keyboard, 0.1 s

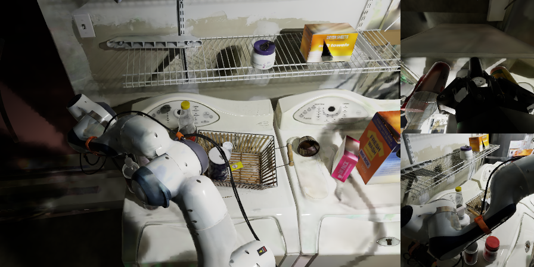R -295 1046 793, 41 91 2, -5 0 100, 41. Camera 1102, 0 76 66, 100 -1 0

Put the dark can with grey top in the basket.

> a1 r4 q1 x40
